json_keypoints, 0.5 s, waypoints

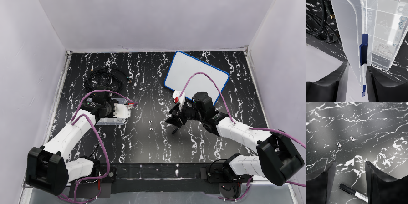R 240 -43 116, 30 86 -41, 94 -35 -5, 45. L 284 274 117, 52 0 -85, -85 5 -52, 27. Camera -182 29 957, 51 0 -86, 0 -100 -1
{"right": {"points": [204.4, -146.0, 164.7, 210.0, -31.2, 117.5, 270.9, -54.0, 114.1]}, "left": {"points": [221.8, 273.9, 219.4, 264.6, 275.4, 105.0, 304.2, 273.1, 129.2]}}

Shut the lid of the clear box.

{"right": {"points": [260.8, -60.2, 177.4, 262.5, 48.3, 122.0, 303.2, 39.6, 122.0]}, "left": {"points": [169.8, 273.4, 171.9, 245.5, 273.9, 75.9, 275.9, 273.4, 111.2]}}
